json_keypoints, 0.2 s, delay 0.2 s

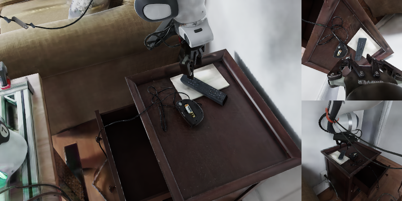R 620 94 367, 15 -13 -98, 75 66 2, 61. Camera 303 -386 1026, 18 52 -83, 95 -32 0
{"arm": {"points": [602.5, 109.9, 484.4, 589.8, 67.0, 366.0, 650.1, 120.6, 367.6]}}

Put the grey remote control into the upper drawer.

{"arm": {"points": [615.6, 138.5, 468.7, 598.7, 94.1, 351.3, 661.9, 144.5, 351.0]}}
